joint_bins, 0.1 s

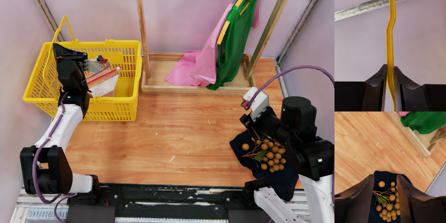R joints 15 44 76 -64 -13 -32, 188 -234 333, 73 43 -52, 65 -68 34, 35. L joints 1 78 56 28 -21 110, 433 412 381, 92 39 8, -5 32 -95, 12. Camera -167 0 971, 51 3 -86, 3 -100 -1

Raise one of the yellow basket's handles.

128 128 128 128 128 128 102 128 128 128 129 128 128 0
